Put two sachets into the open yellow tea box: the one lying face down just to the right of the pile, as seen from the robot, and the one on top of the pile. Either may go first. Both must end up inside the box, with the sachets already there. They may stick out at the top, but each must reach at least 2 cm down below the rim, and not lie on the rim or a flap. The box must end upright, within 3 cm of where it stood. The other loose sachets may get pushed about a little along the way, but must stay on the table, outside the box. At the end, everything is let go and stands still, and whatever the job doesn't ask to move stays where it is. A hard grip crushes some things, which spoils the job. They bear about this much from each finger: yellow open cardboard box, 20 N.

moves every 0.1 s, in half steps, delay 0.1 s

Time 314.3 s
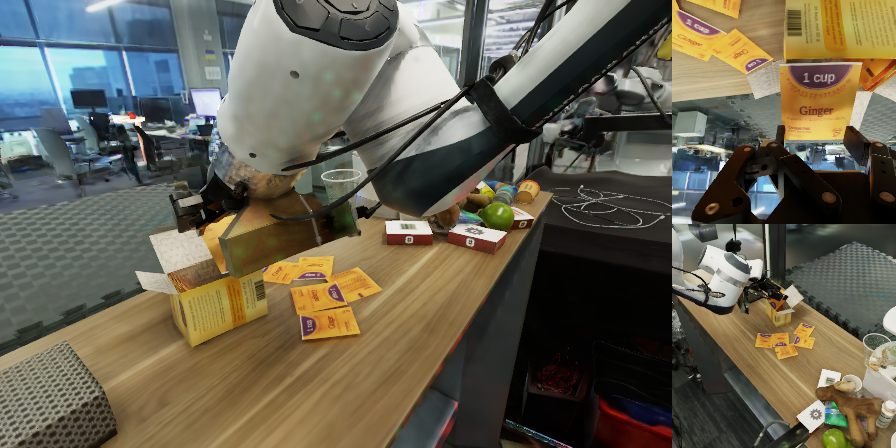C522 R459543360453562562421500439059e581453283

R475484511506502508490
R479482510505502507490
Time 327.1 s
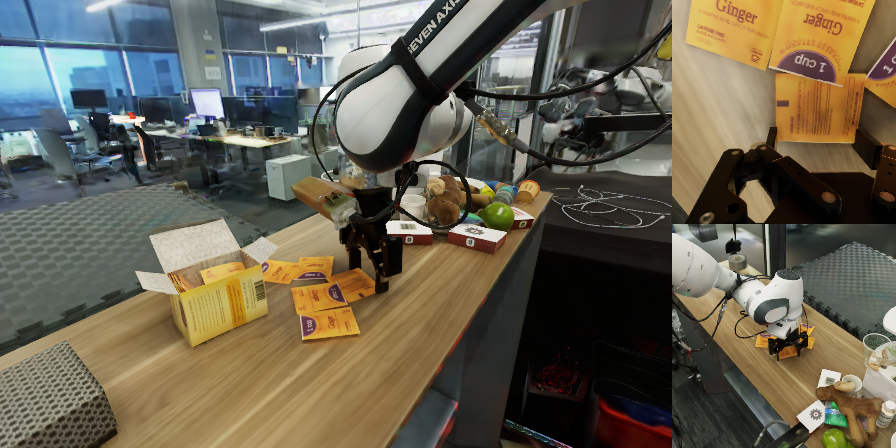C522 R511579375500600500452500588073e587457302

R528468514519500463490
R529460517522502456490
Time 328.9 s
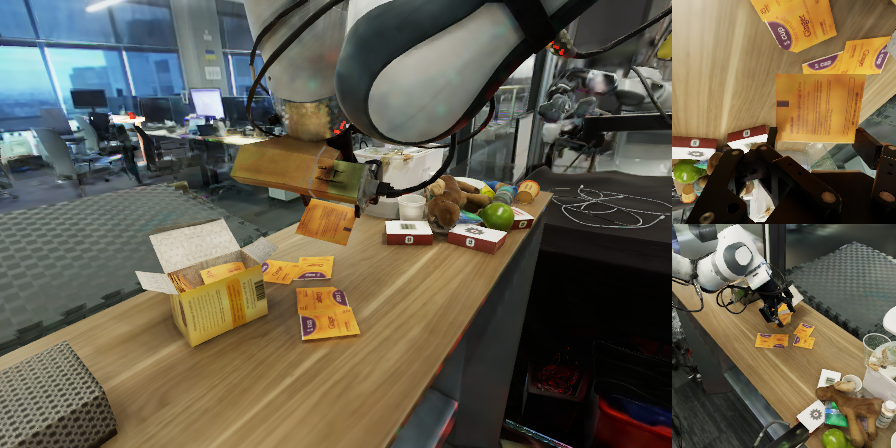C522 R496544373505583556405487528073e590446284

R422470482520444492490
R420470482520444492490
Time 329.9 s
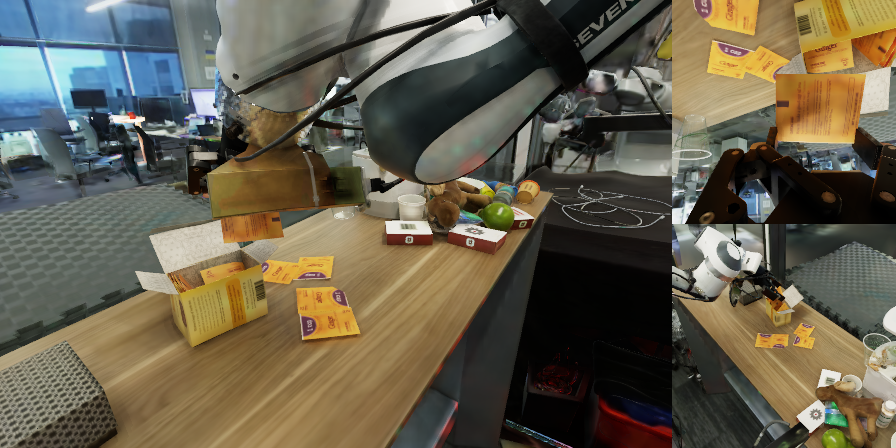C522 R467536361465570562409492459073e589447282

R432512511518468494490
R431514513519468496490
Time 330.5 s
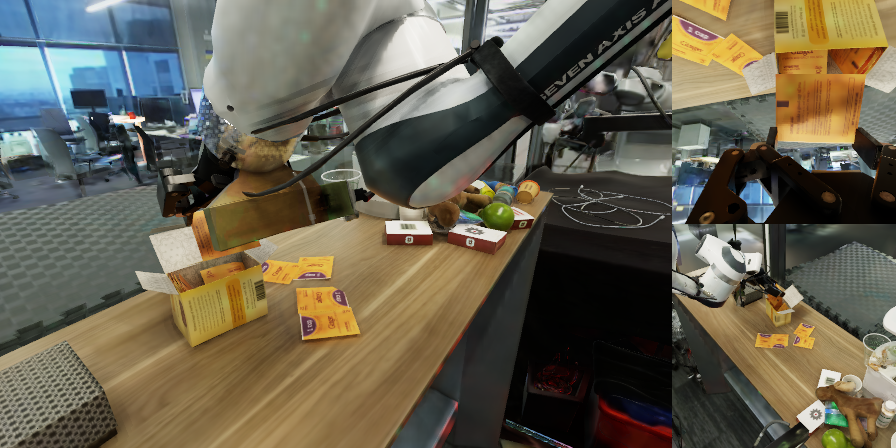C522 R459539357455567559419497441073e584451283

R466518523511492498490
R468518524508492500490
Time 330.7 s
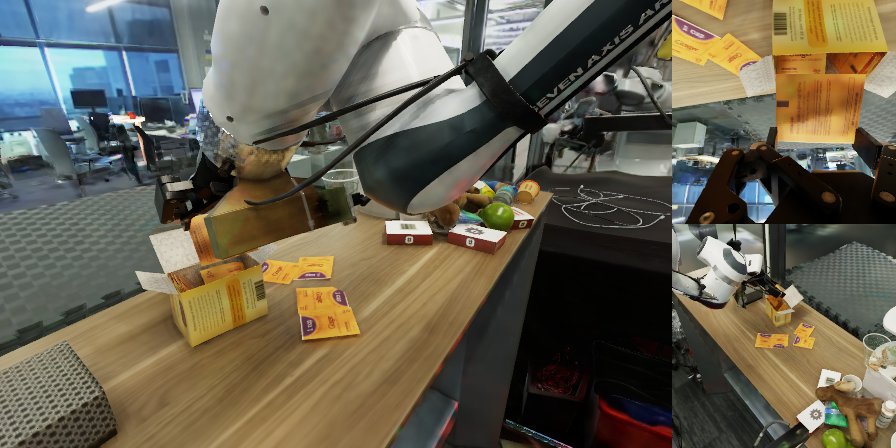C522 R458541357454567558420498440073e583452283

R468518524508494500490
R468518522508494500490
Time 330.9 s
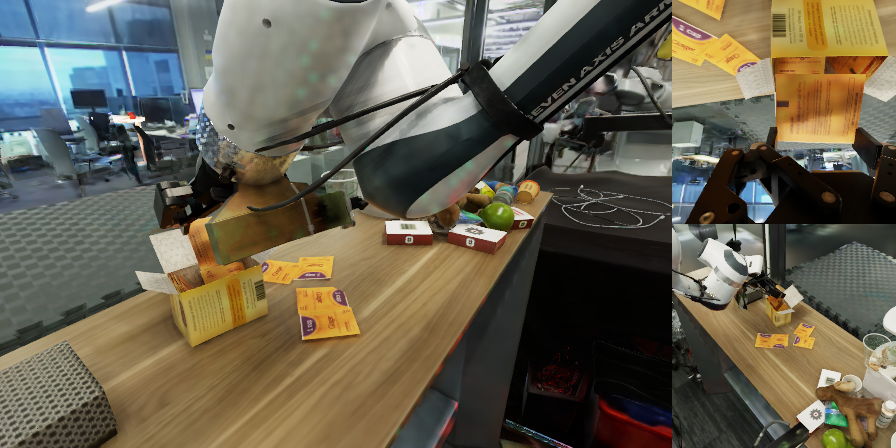C522 R457542357453567558421498439073e583452284

R472512522508496500490
R474508523508498500490
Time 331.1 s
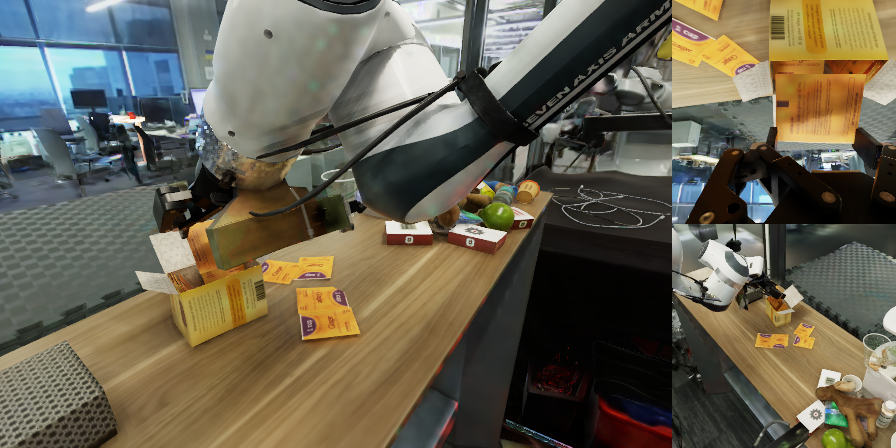C522 R456543357453567557422498438073e582453284

R476504523508498500490
R476502523508498502490
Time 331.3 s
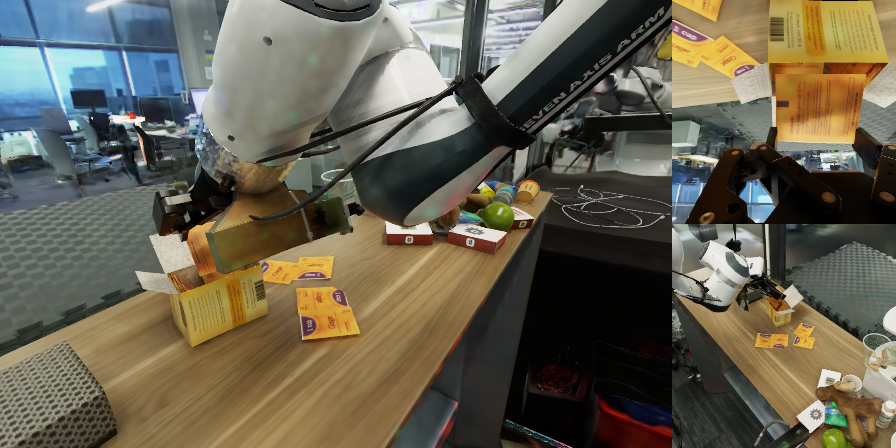C522 R456544357452567557422498437073e582453284

R478502524508498502490
R478502524508500502490
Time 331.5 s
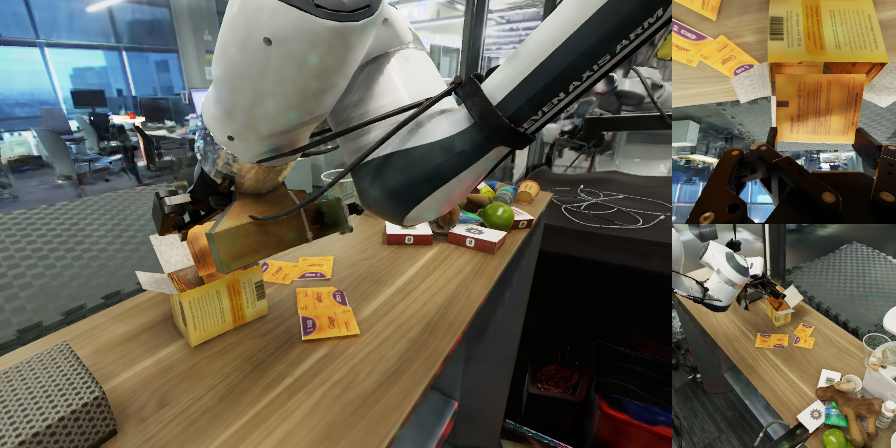C522 R456543357452566558422499437073e581454284

R479502520506500501490
R481500512
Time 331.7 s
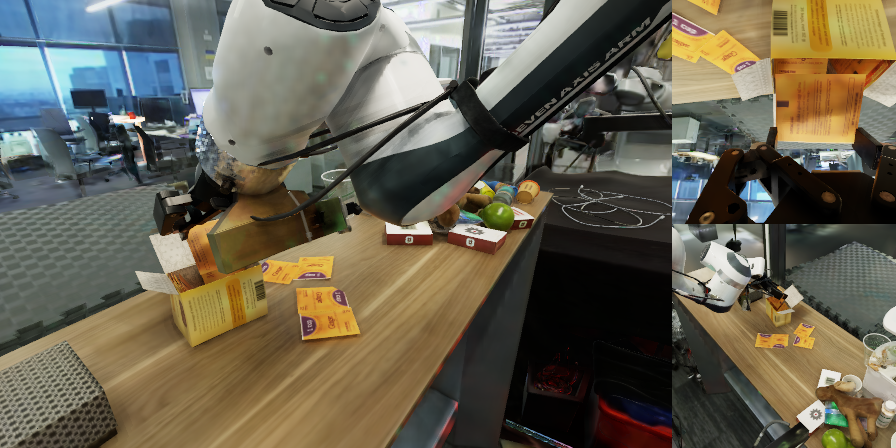C522 R455544359452566558422500437073e580454284

R487498505
R493496503
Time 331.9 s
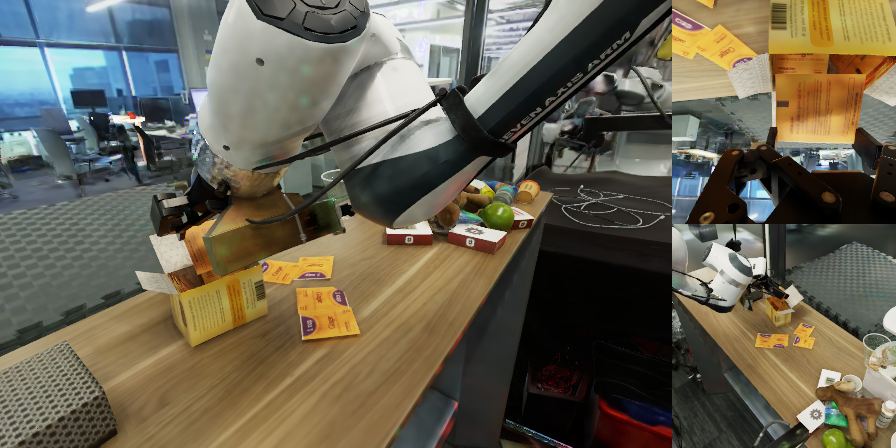C522 R454544360452565559423500437073e579456285

hold
R504496499
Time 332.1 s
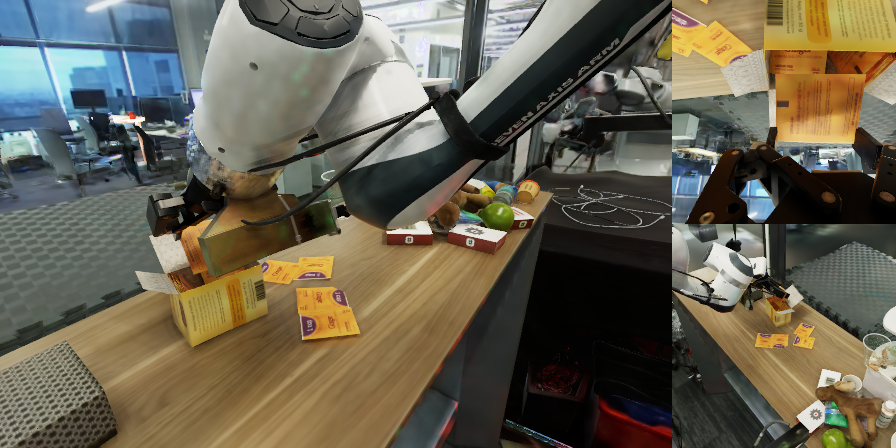C522 R453544360452564559423500437073e579456285

R506498499
R507500497
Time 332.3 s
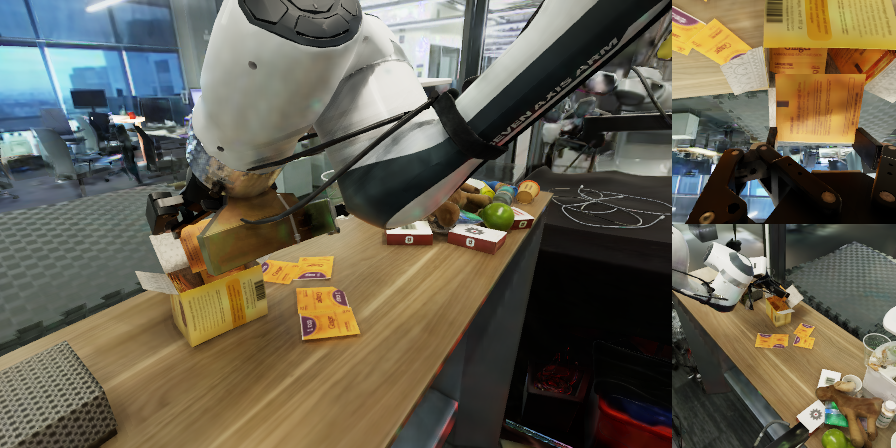C522 R453544360451564559423500437073e578457285

R507500497
R507500497
R507500497
R507500497
R505500497
R510518494498502498490
R512532492497502497490
R514542493497504497490
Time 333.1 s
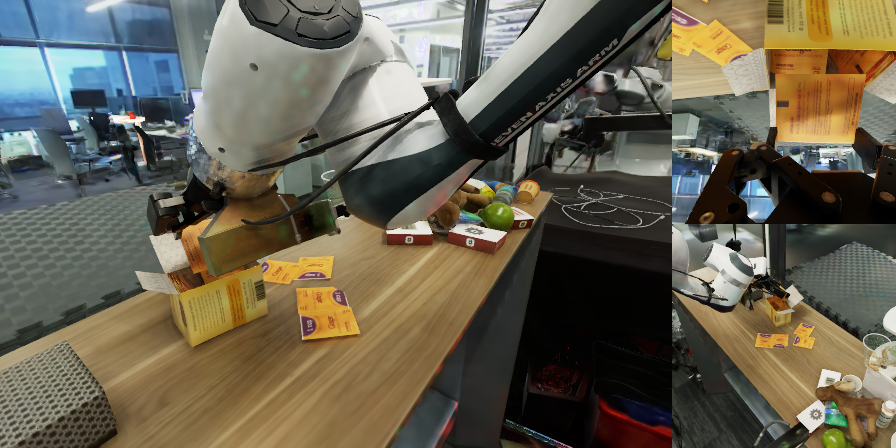C522 R453545360452564559422500437073e578457285

R510538494
R505534497
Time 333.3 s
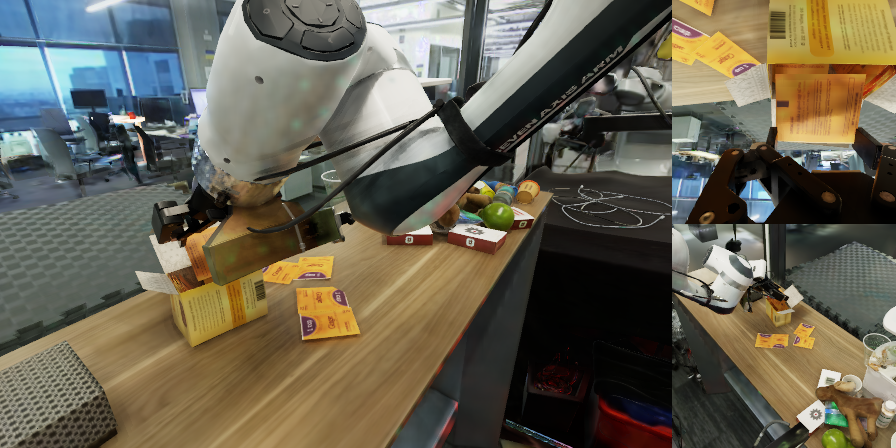C522 R454547360453565559422500438073e578457285

R502530498
R500528500
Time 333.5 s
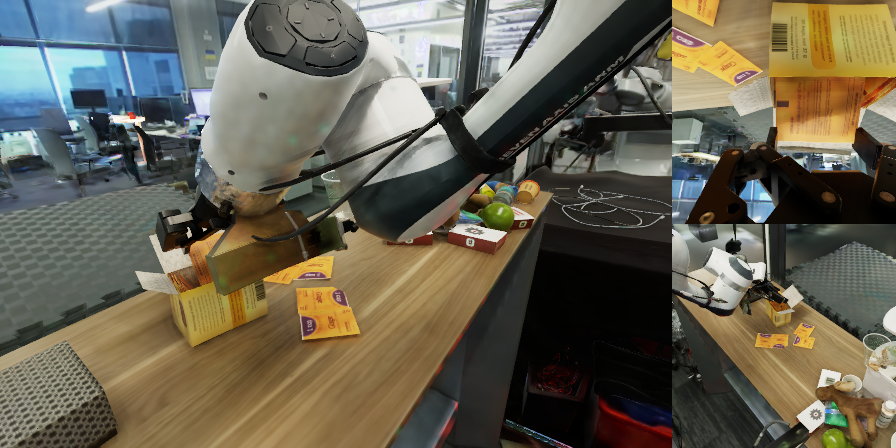C522 R455549359454566559421500438073e578457284

R500528500
R498522500
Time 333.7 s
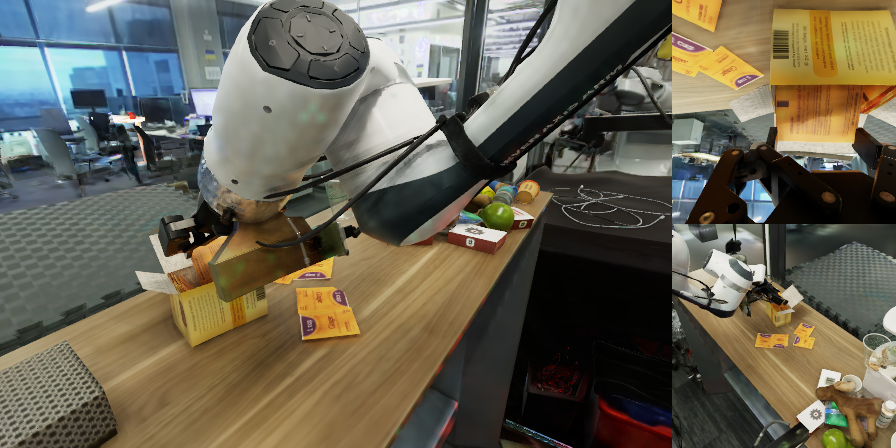C522 R456551359454566559421500438073e577458284

R496522499
R496522499
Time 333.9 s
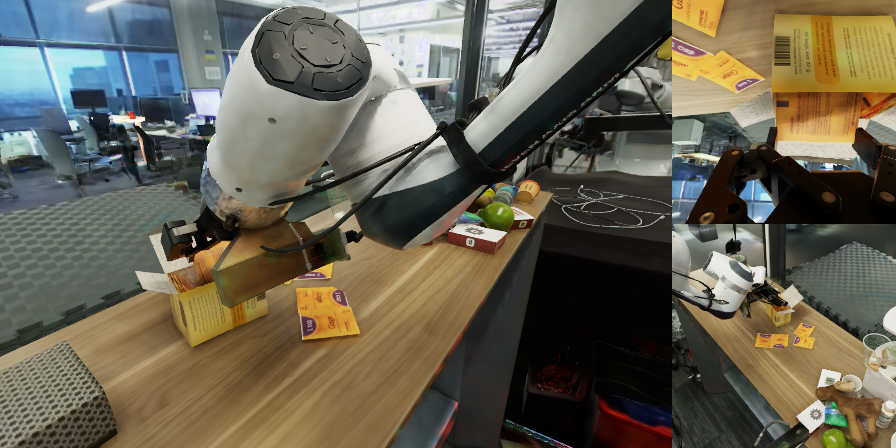C522 R456552359454566559421500438073e577458284

R496520499
R496516499
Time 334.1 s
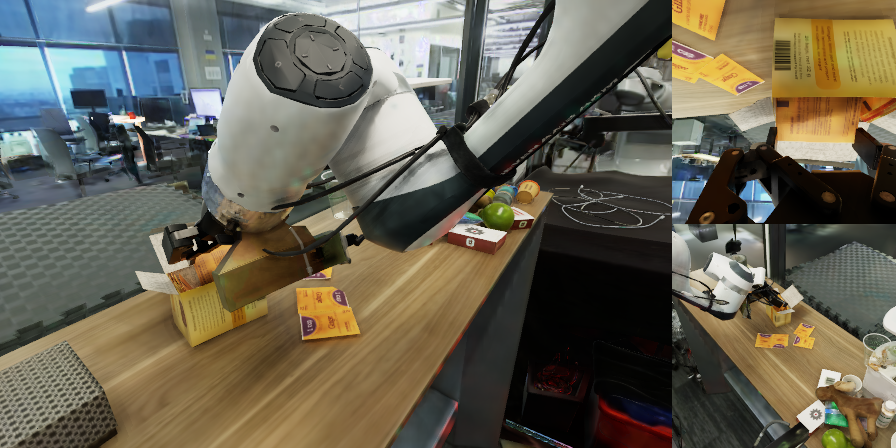C522 R456553359454566559421500438073e576458284

R494512499
R494508499
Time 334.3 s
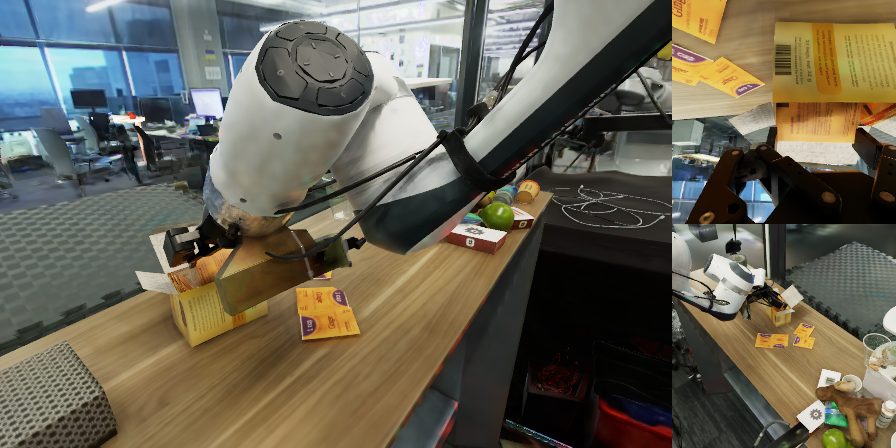C522 R456554359454566559421500439073e576459284

R494506501
R494506501
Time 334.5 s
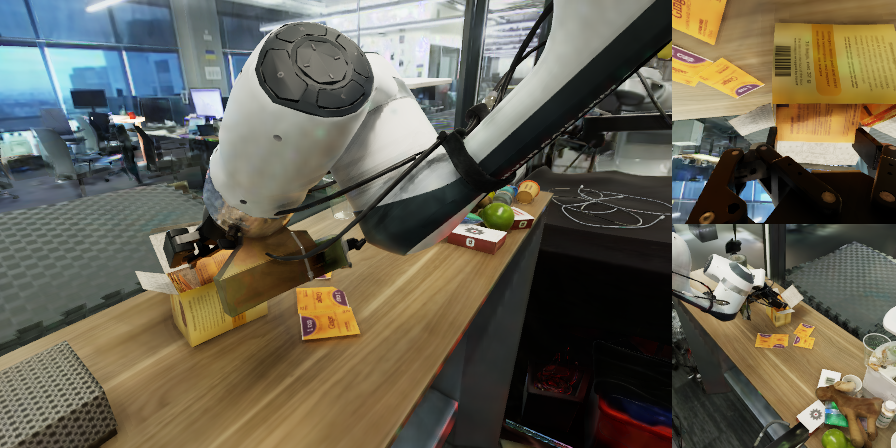C522 R456554359454566559421500438073e576459284

R494506501
R494504501
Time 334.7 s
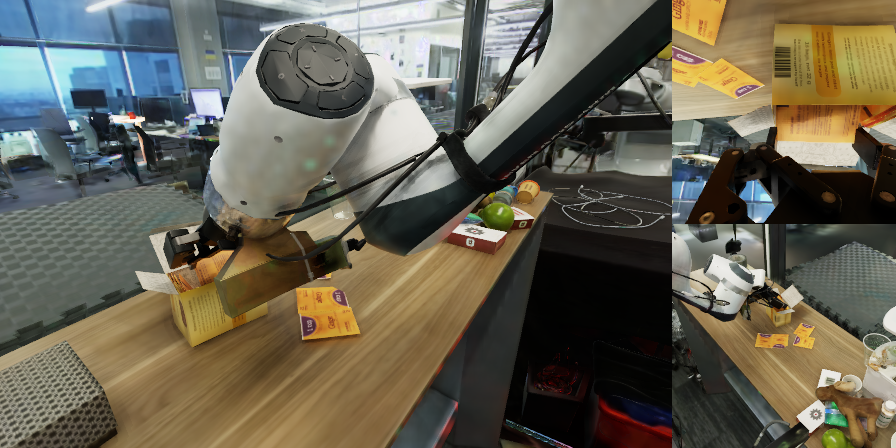C522 R456555359454566559421500438073e576459284

R494502501
R493498503
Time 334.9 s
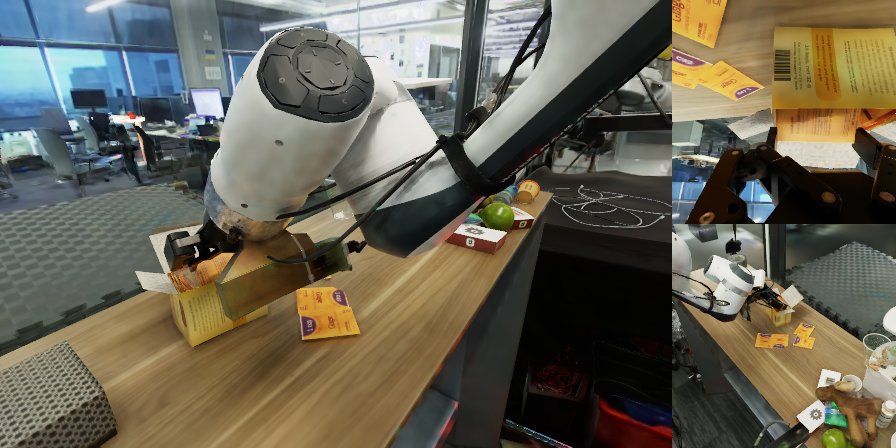C522 R456555359454566559421500438073e576459284

R495496503
R495496503
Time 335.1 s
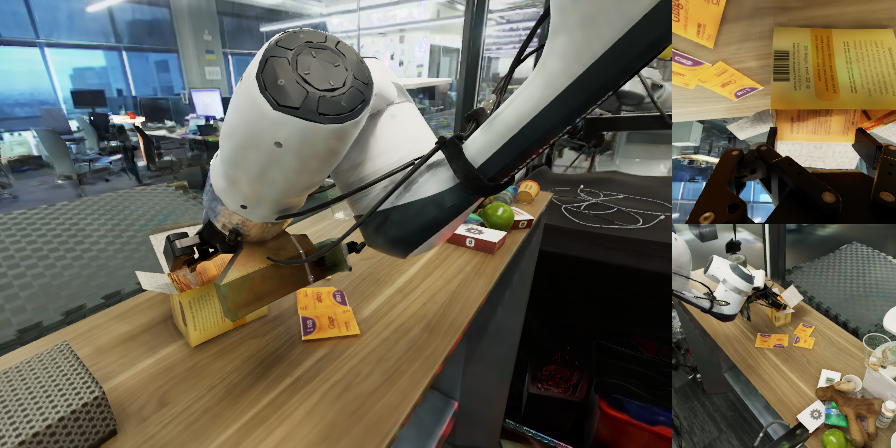C522 R456555359454566559421500438073e576459284

hold
hold
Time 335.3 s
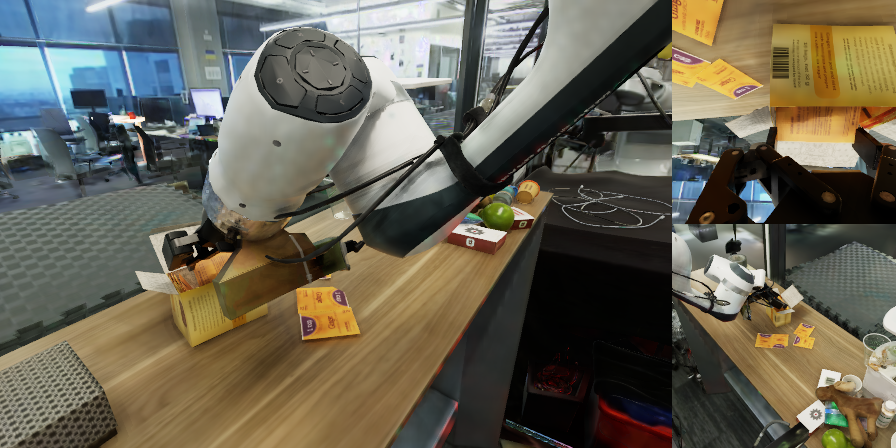C522 R456555359453566559421500438073e575459284

hold
hold
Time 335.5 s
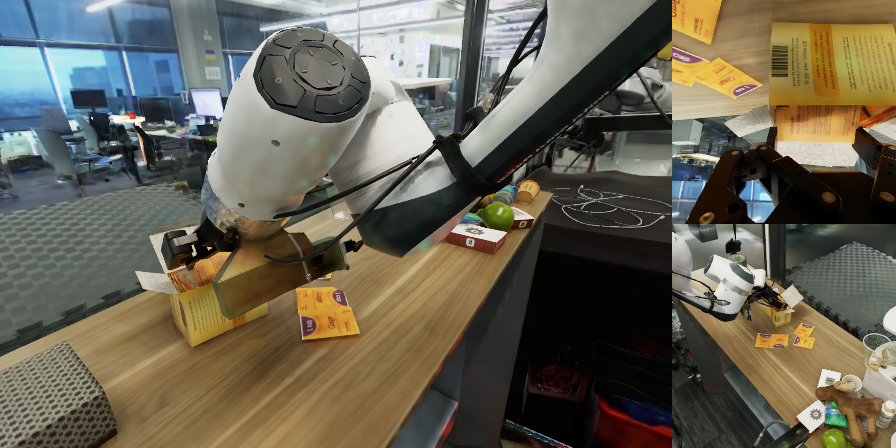C522 R455555359453566559421500438073e575460284

hold
R502500500498500500514
R502500500498500500511
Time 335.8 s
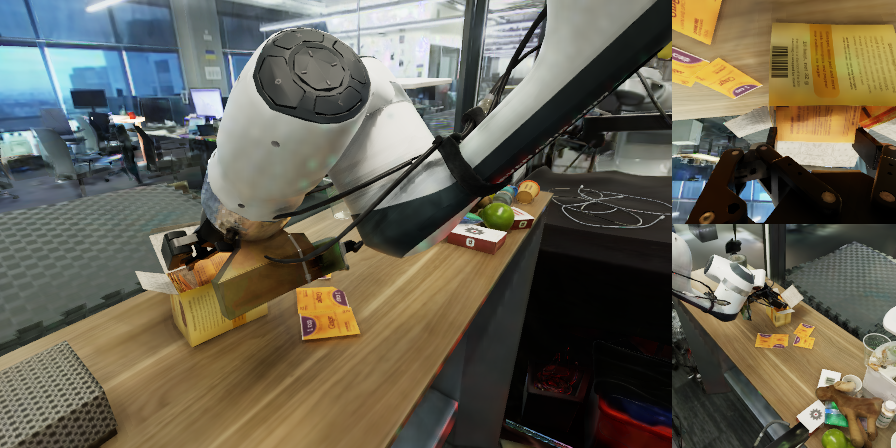C522 R455555359453566559421500438073e575460284

R502500500498500500511
R500500500498500500505
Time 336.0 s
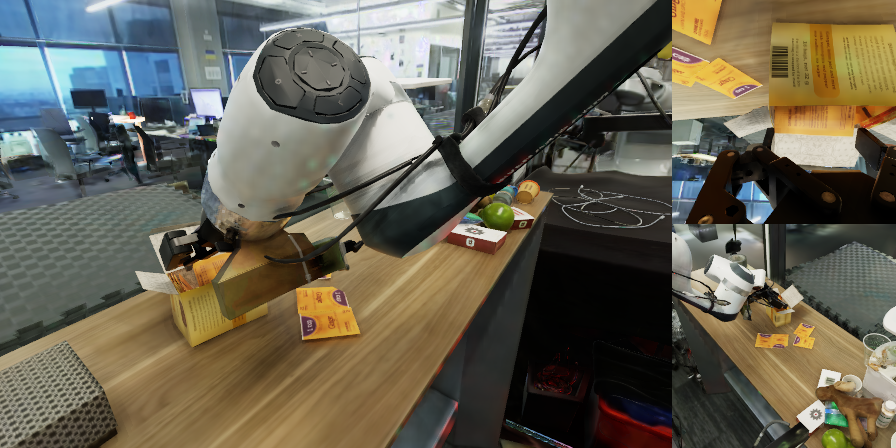C522 R455555359453566559421500438081e575460284

hold
hold
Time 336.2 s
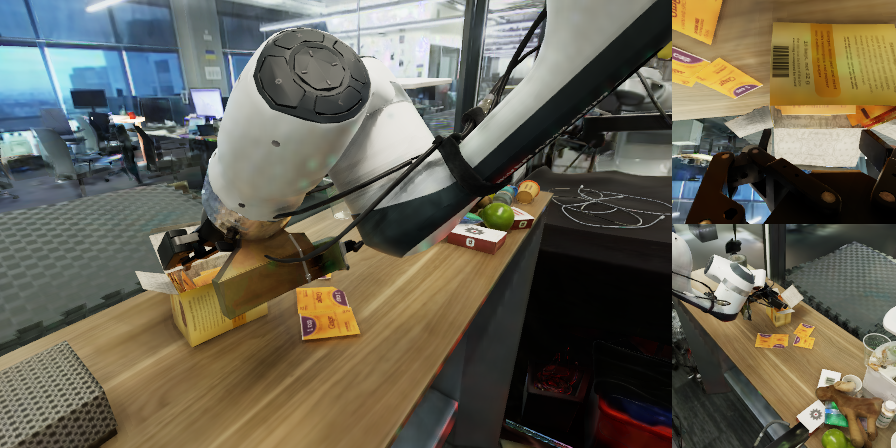C522 R455555359453566559421500438083e575460284

hold
hold
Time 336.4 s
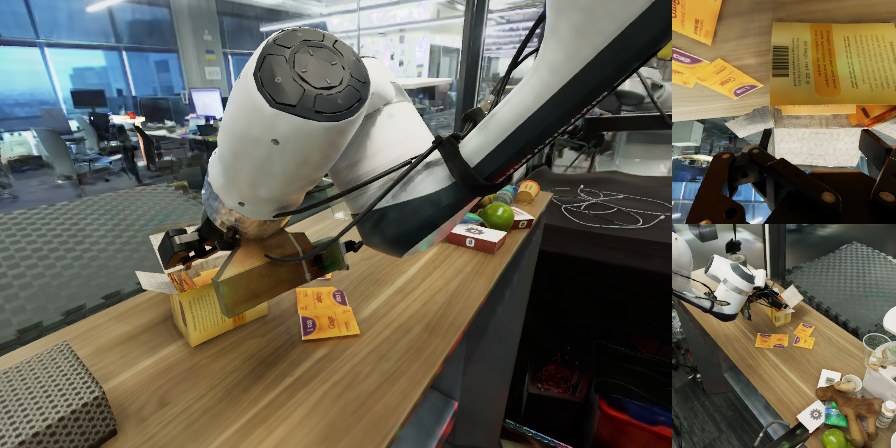C522 R455555359453566559421499439083e575460284

hold
hold
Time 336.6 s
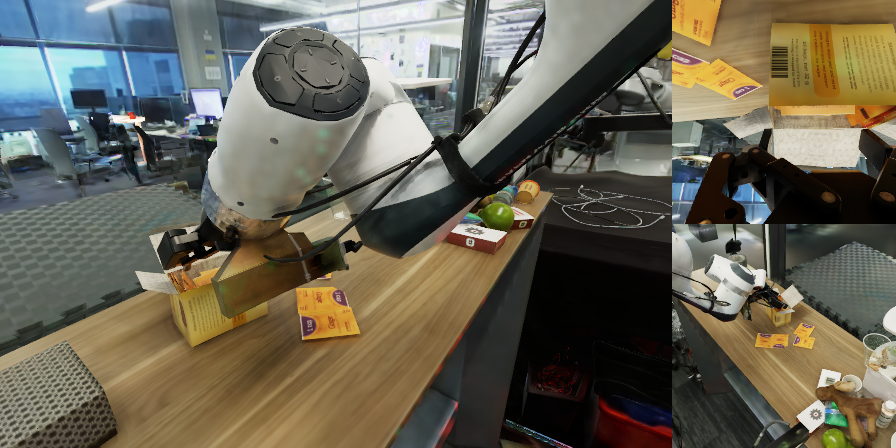C522 R455555359453566559421499438083e575460284

hold
R508464494492500492500
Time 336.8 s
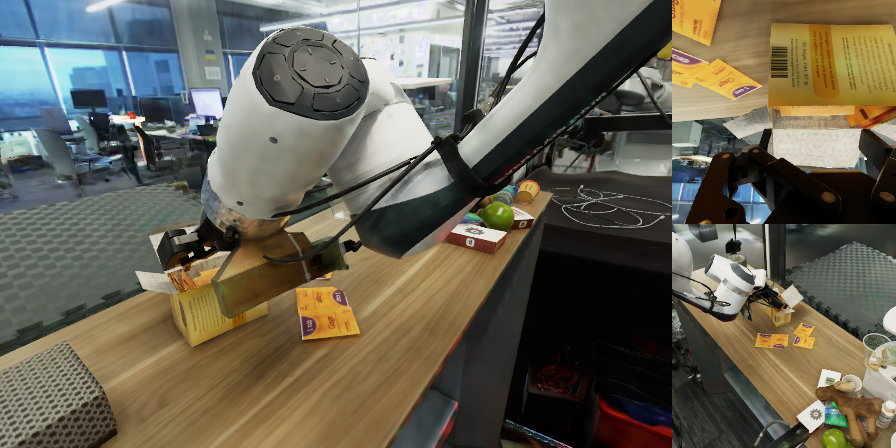C522 R455555359453566559421500438083e575460284

R514430485483500486500
R522396484478500481500
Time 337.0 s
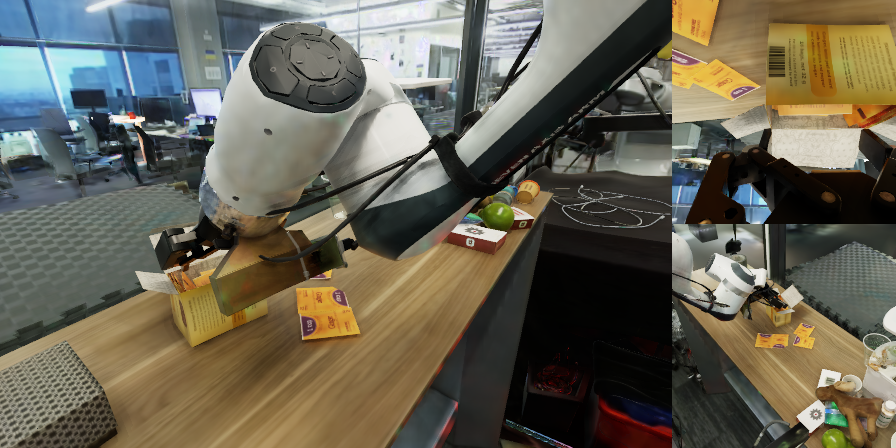C522 R455554359454568557422499438083e576459285

R531374480477500476500
R535406483484500480500
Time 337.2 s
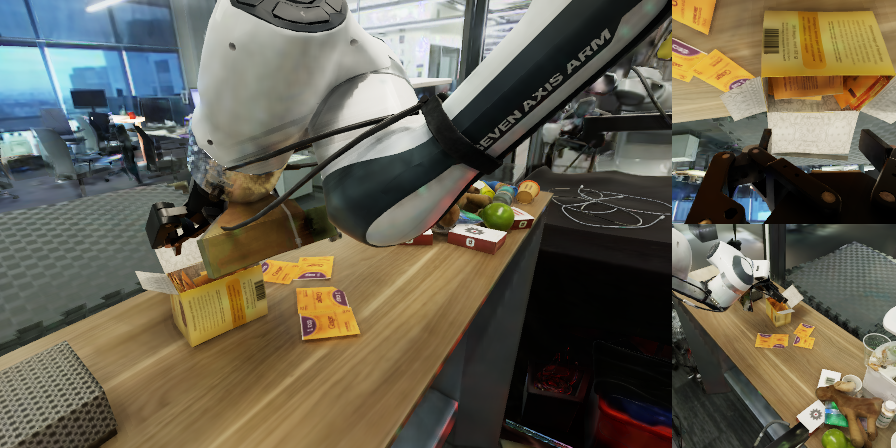C522 R454547358456573552422497438083e580456288

R531448482491500486500
R526490485496502489500
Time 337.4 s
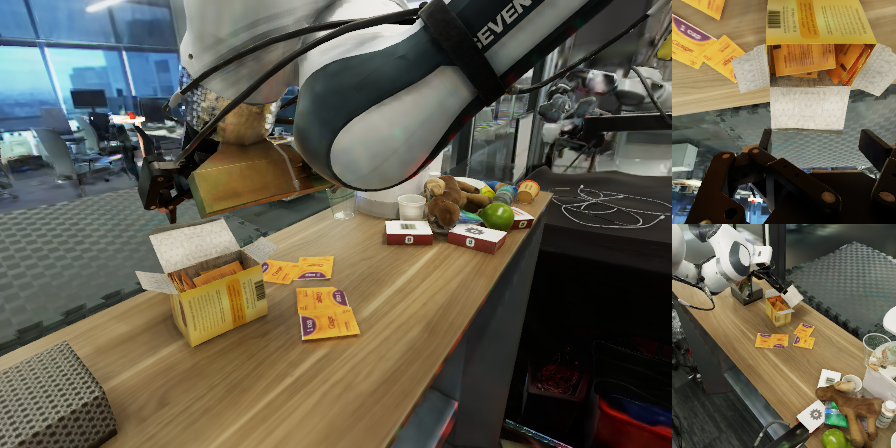C522 R455537358458577549422497437083e585452289

R523516489498502491500
R523522491498504491500
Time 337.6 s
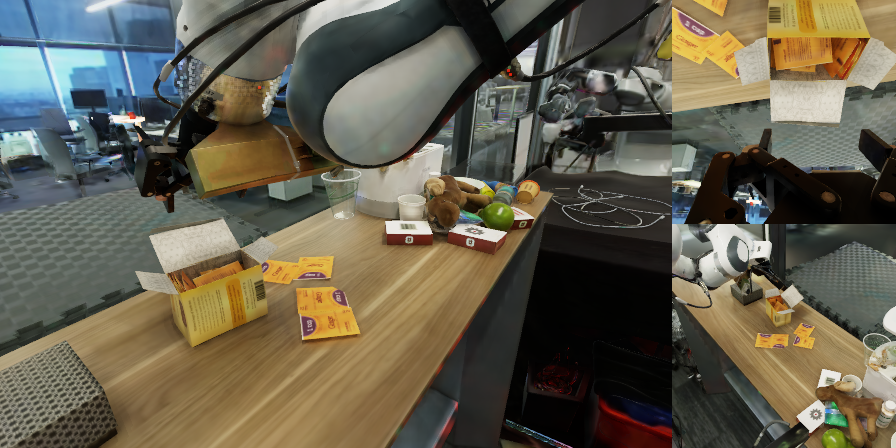C522 R455535357459577548422498437083e586451289

R522518495497504493500
R517510496499504494500
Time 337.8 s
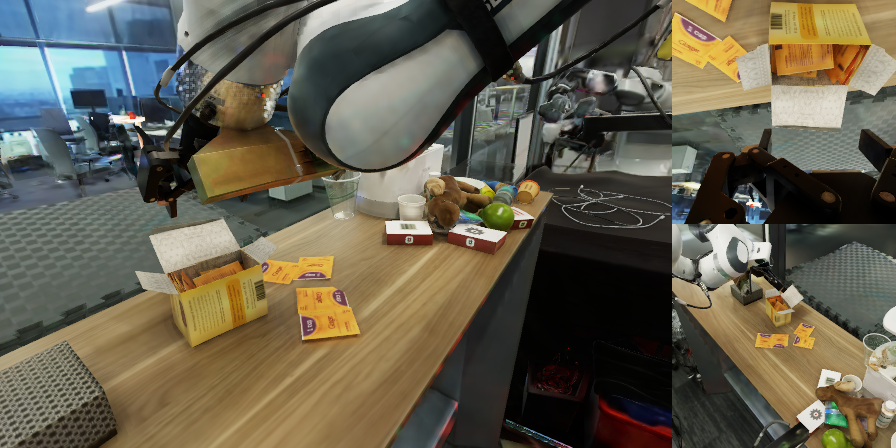C522 R456537357460578548422499437083e586451289

R511502496
R507496497
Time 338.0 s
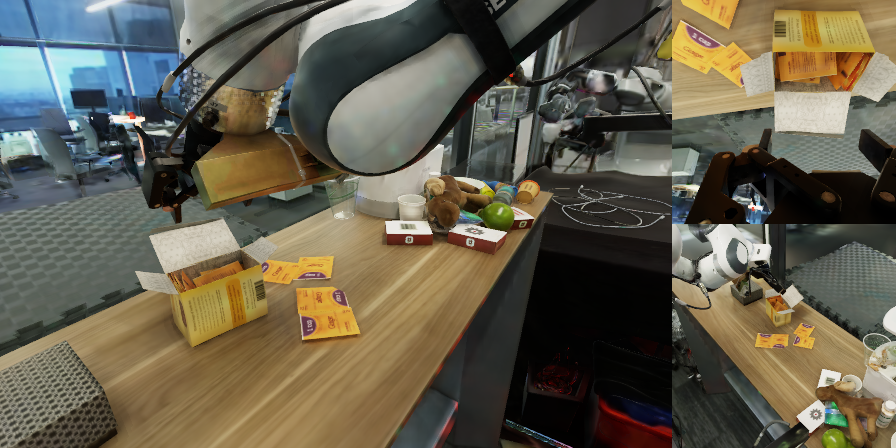C522 R457538357462579548422500438083e586451289

R505494497
R503494497
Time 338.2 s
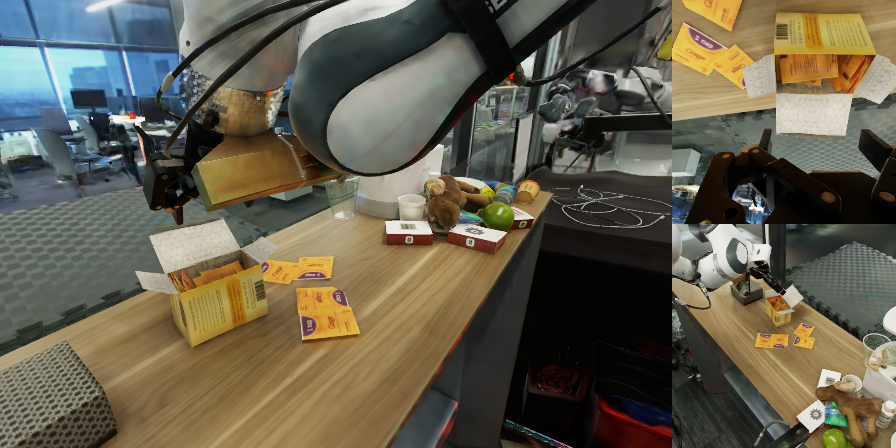C522 R458538357462579548422500438083e586451289

R502494498
R502496498
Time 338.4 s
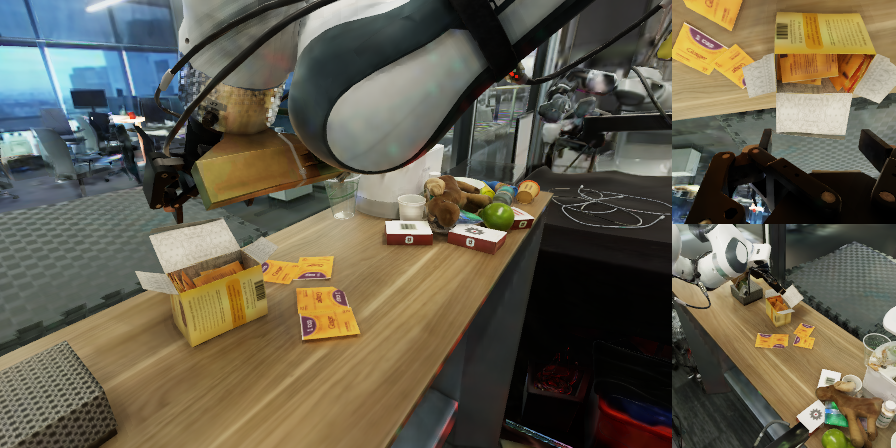C522 R458538356462579548422500438083e586451289

hold
hold
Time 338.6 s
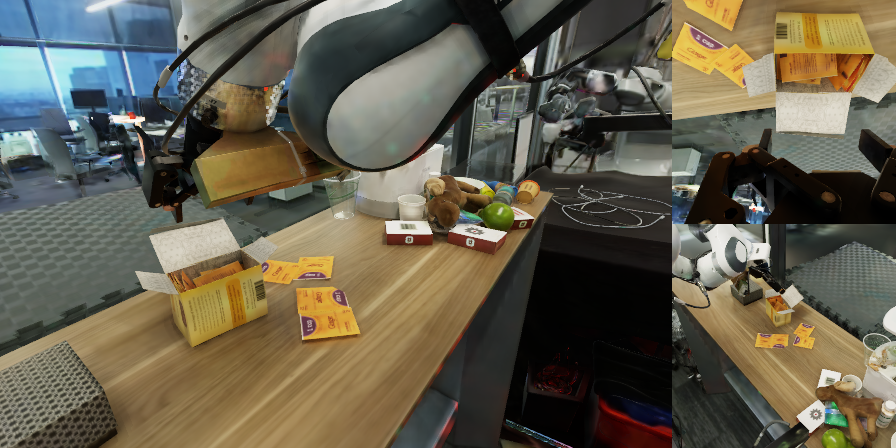C522 R458538356462579548422500438083e587451289

hold
hold
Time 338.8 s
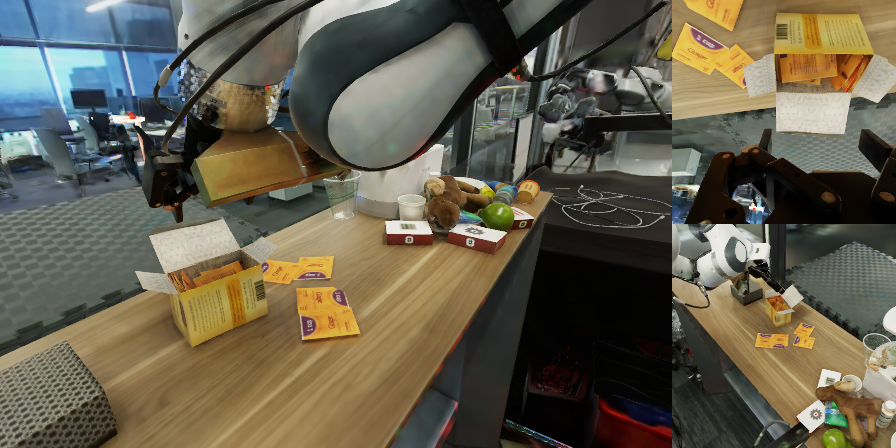C522 R458538356463579548422501438083e587450289

hold
hold
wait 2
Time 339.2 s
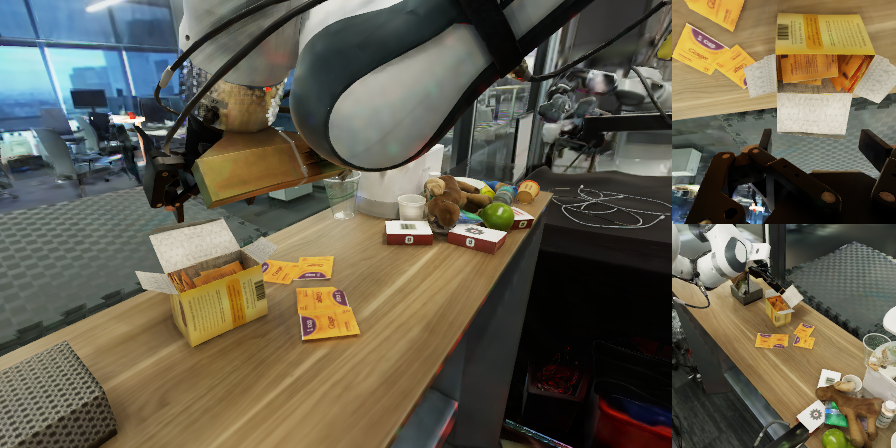C522 R458538356463579548421501438083e587450289

hold
hold
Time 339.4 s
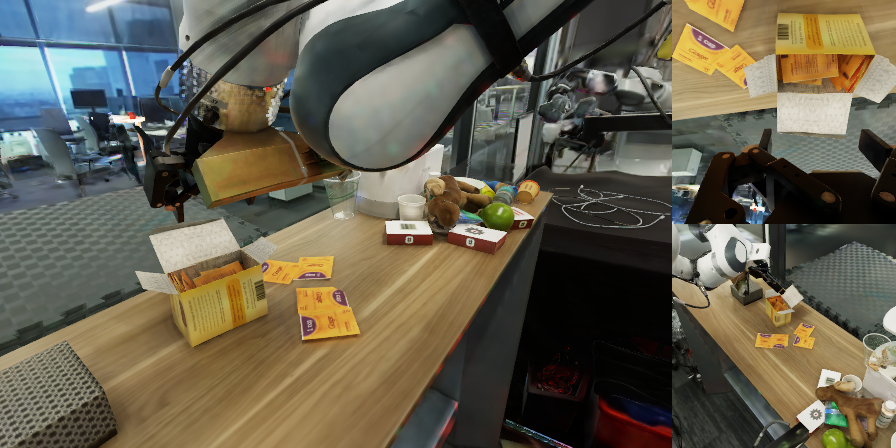C522 R458538356463579548421501438083e587450289

hold
hold
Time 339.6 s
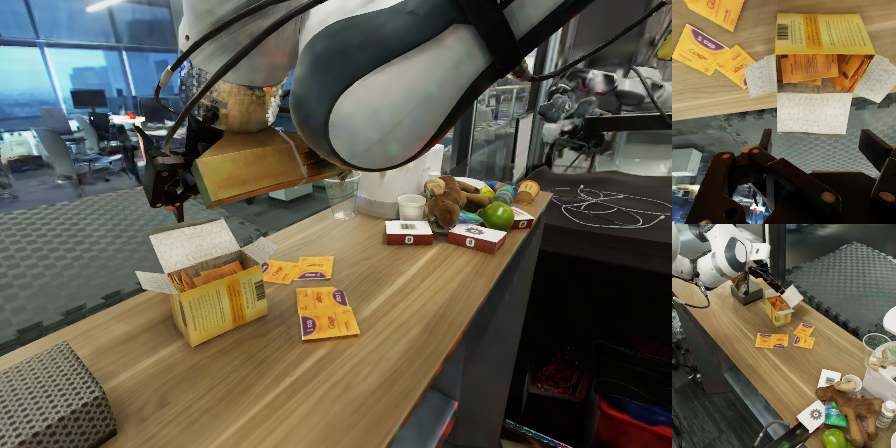C522 R458538356463579548421500438083e587450288

hold
hold
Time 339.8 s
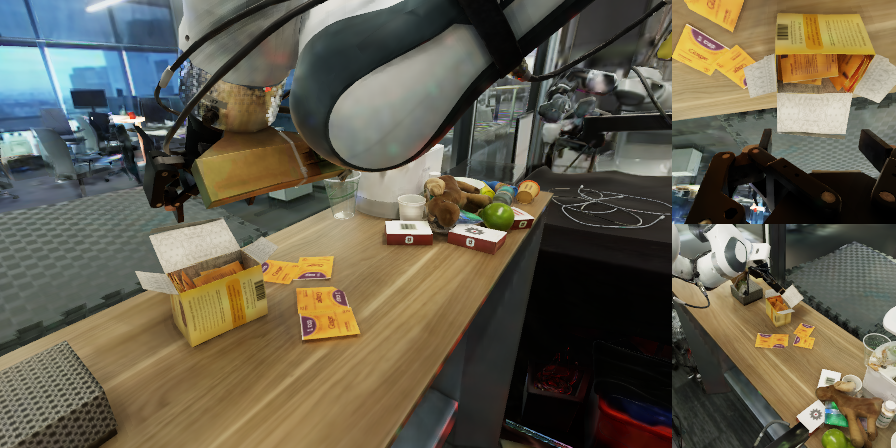C522 R458538356463579548421500438083e587450288

hold
hold
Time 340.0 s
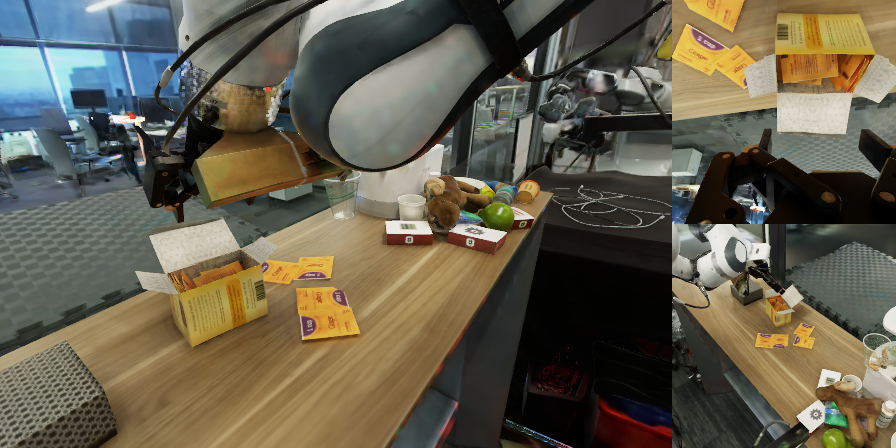C522 R458538356463579548421500438083e587450288

hold
hold
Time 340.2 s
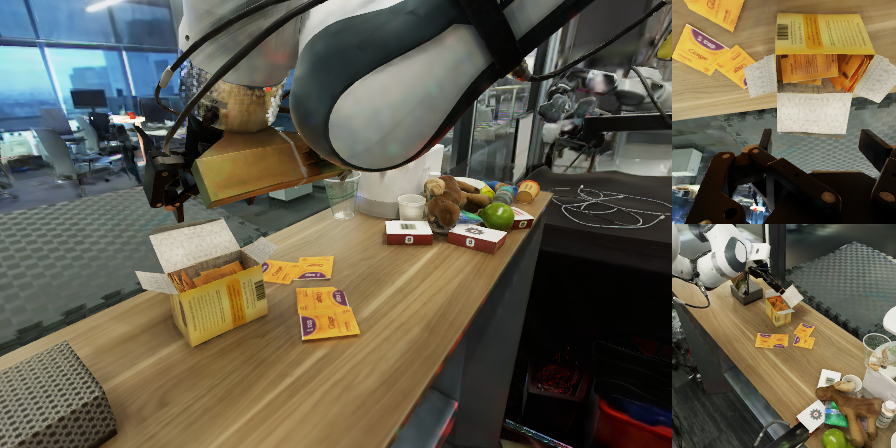C522 R458538356463579548421500438083e587450288

hold
hold
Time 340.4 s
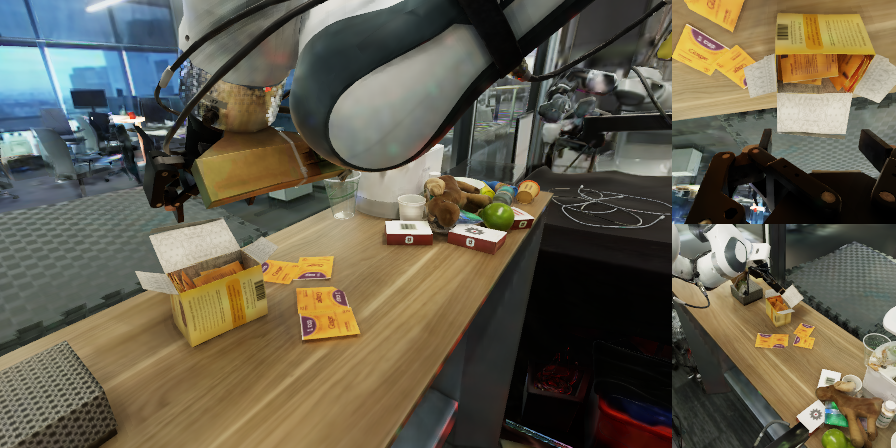C522 R458538356463579548421500438083e587450288

done
